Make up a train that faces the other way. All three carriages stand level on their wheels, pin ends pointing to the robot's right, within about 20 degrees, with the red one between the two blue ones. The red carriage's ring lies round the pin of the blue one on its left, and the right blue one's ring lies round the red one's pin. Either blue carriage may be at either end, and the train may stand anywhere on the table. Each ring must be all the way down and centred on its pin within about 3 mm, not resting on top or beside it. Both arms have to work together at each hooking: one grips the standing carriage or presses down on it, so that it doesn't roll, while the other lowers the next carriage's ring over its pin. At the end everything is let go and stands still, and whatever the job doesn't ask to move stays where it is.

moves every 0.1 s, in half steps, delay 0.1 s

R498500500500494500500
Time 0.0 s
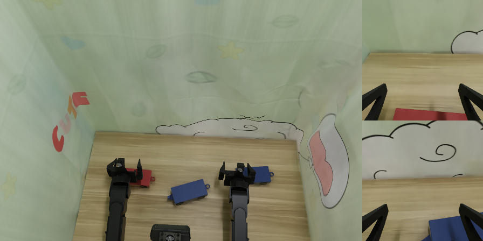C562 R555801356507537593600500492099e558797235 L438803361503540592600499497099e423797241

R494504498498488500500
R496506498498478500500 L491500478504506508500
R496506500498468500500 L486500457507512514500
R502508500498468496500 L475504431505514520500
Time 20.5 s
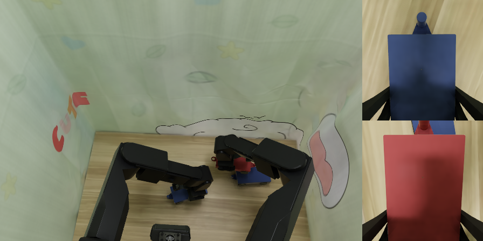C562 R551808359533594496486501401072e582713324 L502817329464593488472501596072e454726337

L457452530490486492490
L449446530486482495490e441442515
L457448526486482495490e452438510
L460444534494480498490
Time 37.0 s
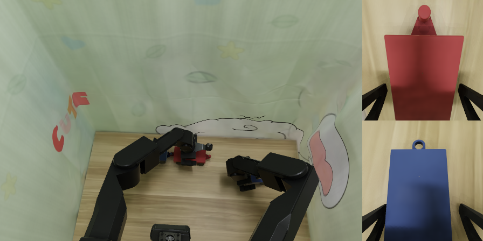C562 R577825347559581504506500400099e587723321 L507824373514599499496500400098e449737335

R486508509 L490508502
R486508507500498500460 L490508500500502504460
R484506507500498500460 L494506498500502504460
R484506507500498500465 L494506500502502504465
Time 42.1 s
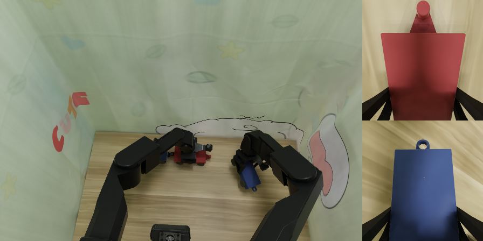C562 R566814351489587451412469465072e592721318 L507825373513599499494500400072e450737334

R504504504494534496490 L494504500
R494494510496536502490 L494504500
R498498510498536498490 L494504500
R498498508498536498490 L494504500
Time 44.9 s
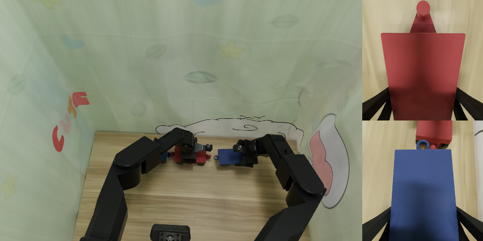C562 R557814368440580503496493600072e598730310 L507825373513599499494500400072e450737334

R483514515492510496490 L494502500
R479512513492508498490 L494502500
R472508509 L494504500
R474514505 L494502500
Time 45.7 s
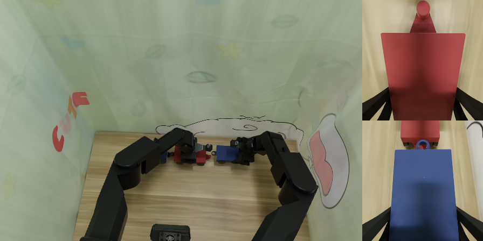C562 R554817371440580505507499600072e594733313 L507825373513599499494500400072e450737334

R482510499 L494504500
R482510499 L494504500
R482510499 L494504500
R480508497 L494502500
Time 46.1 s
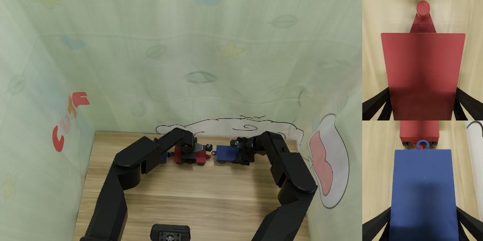C562 R554817372440580505506499600072e594733313 L507825373513599499494500400072e450737334

R484506499 L494504500
R492504498 L494504500
R496502498 L494504500
L494504500
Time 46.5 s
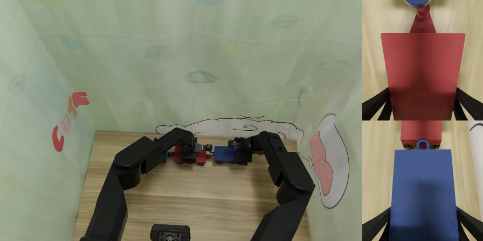C562 R552818371440580503505499600072e592733314 L507825373513599499494500400072e450737334

L494502500
L494502500
L494502500
R494506496 L494502500
R490512494 L494502500
R490512494 L494504500
R490506498 L494504500
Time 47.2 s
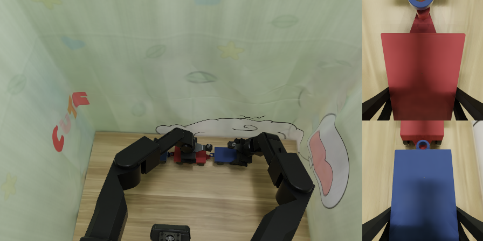C562 R552820371441581503505500600072e592734314 L507825373513599499494500400072e450737334

R494502502 L494504500
R498504502 L494504500
R502506502 L494504500
R502508502 L494502500
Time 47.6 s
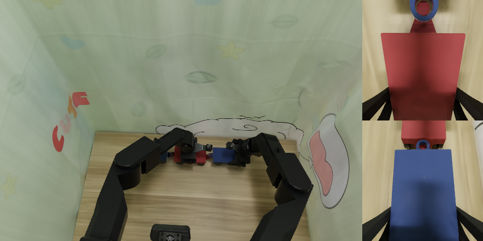C562 R551821371440580503505499600072e591735314 L507825373513599499494500400072e450737334

R502506500 L494502500
R504506498 L494504500
R506506498 L494504500
R508504498 L494502500
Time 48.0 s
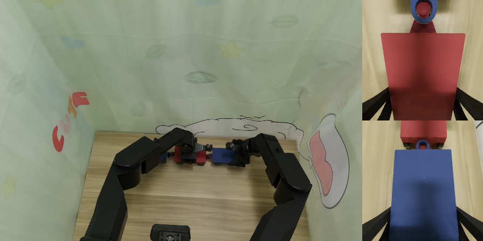C562 R550821371440580503505499600072e591735314 L507825373513599499494500400072e450737334

R508506498 L494504500
R510506498 L494502500
R512508495 L494502500
R510508496 L494502500
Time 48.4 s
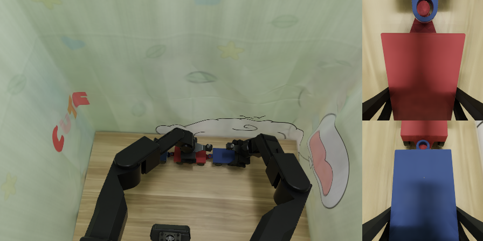C562 R551822370440580503504499600072e591736314 L507825373513599499494500400072e450737334

R506510500 L494502500
R502512504 L494502500
R500510504 L494502500
R500504502 L494502500
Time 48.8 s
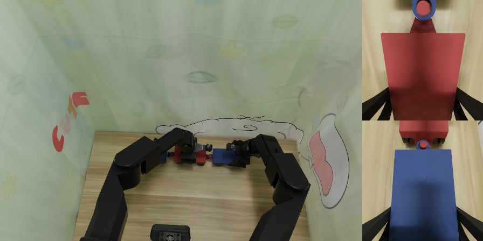C562 R551824371440580503505499600072e590736315 L507825373513599499494500400072e450737334

R504500500 L494504500
R504500500 L494502500
R504500500 L494502500
R504500500 L496502500
R504500502 L496502500
R506500500 L496502500
R504500500 L496502500
R504500500 L496502500
R504500500 L496502500
L496504500
L496502500
L496502500
R502504502 L496502500
R502510500 L496502500
R504512500498500498528 L496504500500498502528
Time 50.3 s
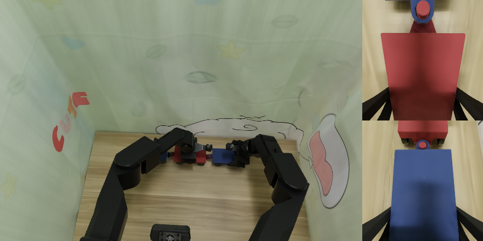C562 R551824371440580504505499600072e589736315 L507825373513599499494500400072e450737334

R500508498498500498528 L496502500500498502528
R498504502500500498523 L500502498500500498522
R494500500500498500505 L502496500500500498505
R492500500 L502494502
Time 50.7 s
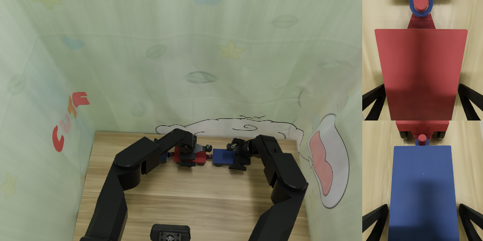C562 R552825371441581503505500600099e588737316 L506826373512599499494500400098e450738334

R492500500 L504494502
R494500500 L504494502
R494488500 L502484502
R496478500 L502474502
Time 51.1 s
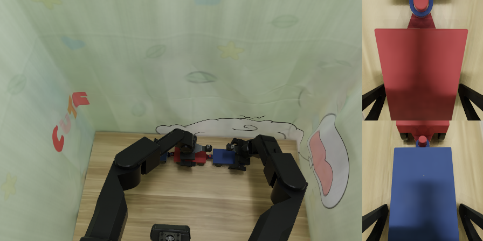C562 R552825371441581503505500600099e588737316 L506826373511599499494500400098e449738334

R494454500 L504454500
R502436502 L498440504
R516432509 L499438512
R518440509 L501446512
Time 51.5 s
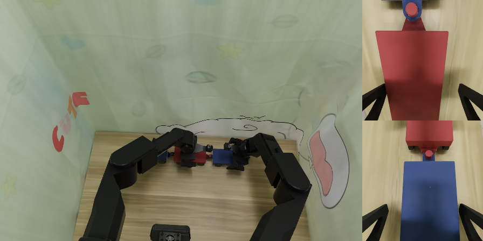C562 R549820369441581501504502600099e591735314 L506820371510599498494498400098e445736335

R510438504 L502444504
R508426502 L500432504
R512442507 L500446510
R514470507 L500472510
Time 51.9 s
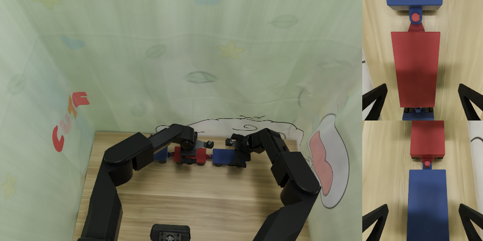C562 R549809370441581501504502600099e596731312 L506810372511599498494498400098e442733336

R512492499 L498492502
R512492499 L498494504
R512494499 L496494502
R512494499 L496496504e492506498
R512494499 L496496502
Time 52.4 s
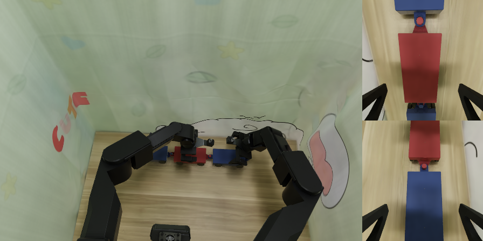C562 R550807370441580502504500600099e597729312 L507808372511599499494500400098e441731337

R508496500 L498498504
L496502500
hold
hold
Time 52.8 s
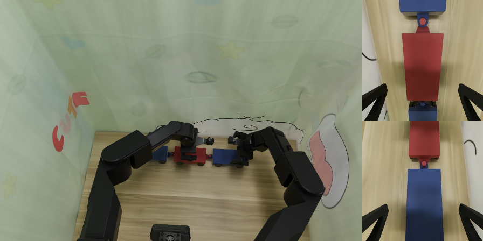C562 R551807370441581502504500600099e598729311 L507807373512599499494500400098e440731337

hold
hold
hold
hold
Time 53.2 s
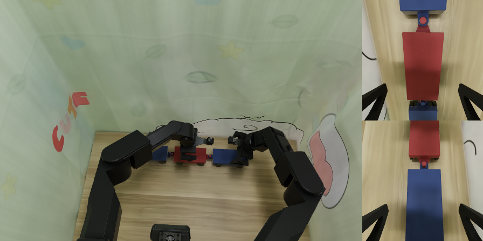C562 R551807370441581502504500600099e598729311 L506807373512599500495500400098e440731337

hold
hold
hold
hold
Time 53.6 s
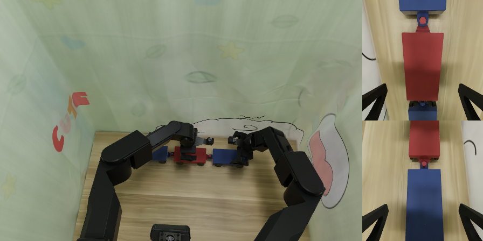C562 R551807370441581502504500600099e598729311 L507807373512599499495500400098e440731337

hold
hold
hold
hold
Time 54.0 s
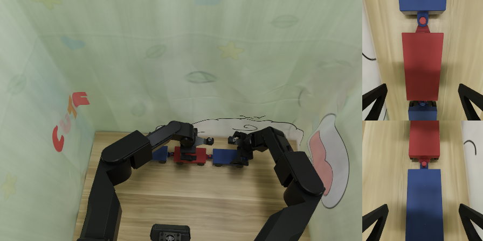C562 R551807370441581502504500600099e598729311 L507807373512599499495500400098e440731337

done
